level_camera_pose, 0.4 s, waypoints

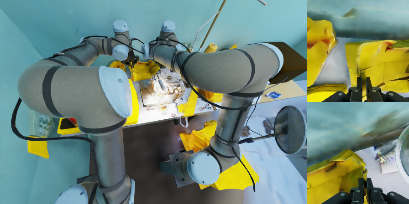R 94 611 721, -6 98 21, 100 7 -5, 9. L -100 611 656, 13 98 18, 95 -17 27, 9. Camera 740, 9 86 50, 99 -10 0
R523653430494598521600507495009 L475653414513598518595483527009

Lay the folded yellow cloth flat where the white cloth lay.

R524657431501598520600501494000 L476656413516597520593479531000
